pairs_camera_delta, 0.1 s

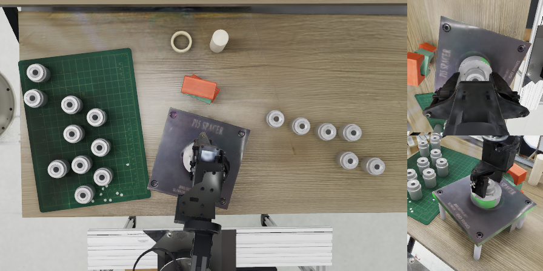R -4 42 742, -4 -5 100, -1 100 4, 44. Camera 866, 5 5 -100

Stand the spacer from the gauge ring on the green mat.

position x=-1 y=-1 z=-2 rotation rx=+0.7 ry=+0.0 rz=-0.5 grip=-1
